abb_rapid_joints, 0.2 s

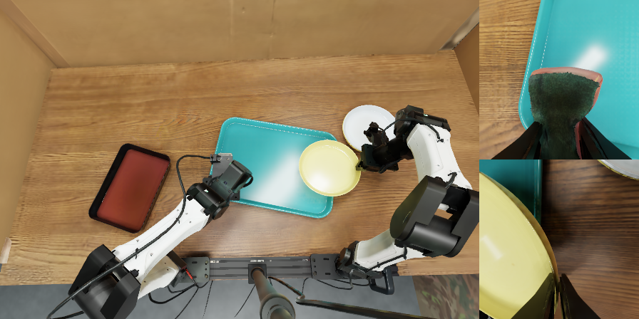R joints -21 102 74 -72 -16 -17, 279 -313 91, -4 30 -95, -10 -95 -30, 3. L joints -42 77 43 -34 -21 -37, 250 101 88, 49 1 -87, -3 -100 -3, 30. Camera 35 26 891, 33 3 -94, -2 -100 -4
T_ROB_R: MoveAbsJ [-21.4,102.0,73.6,-71.8,-16.1,-16.5], vmax, fine, tool0;
T_ROB_R: g_MoveTo 3.1;
T_ROB_L: MoveAbsJ [-42.0,77.2,43.0,-33.8,-20.6,-37.1], vmax, fine, tool0;
T_ROB_L: g_MoveTo 29.7;

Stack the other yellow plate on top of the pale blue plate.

T_ROB_R: MoveAbsJ [-24.4,105.6,77.8,-71.1,-17.8,-11.8], vmax, fine, tool0;
T_ROB_R: g_MoveTo 0.0;
T_ROB_L: MoveAbsJ [-34.7,70.6,37.9,-32.6,-17.3,-29.5], vmax, fine, tool0;
T_ROB_L: g_MoveTo 26.5;
